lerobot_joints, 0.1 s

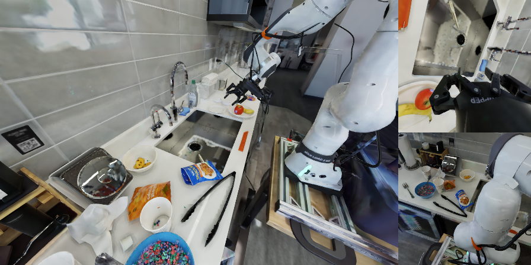R joints 2 1 -36 -144 71 147 -31, 467 -226 168, 55 24 -80, 71 36 60, 75. Camera 272 607 524, 34 -72 -61, -88 -47 5
{"j1.pos": 2.5, "j2.pos": 0.9, "j3.pos": -35.6, "j4.pos": -143.7, "j5.pos": 71.0, "j6.pos": 147.2, "j7.pos": -31.2, "grip.pos": 84}

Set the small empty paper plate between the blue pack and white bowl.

{"j1.pos": 2.2, "j2.pos": 11.2, "j3.pos": -35.0, "j4.pos": -140.1, "j5.pos": 99.3, "j6.pos": 150.4, "j7.pos": -42.2, "grip.pos": 38}
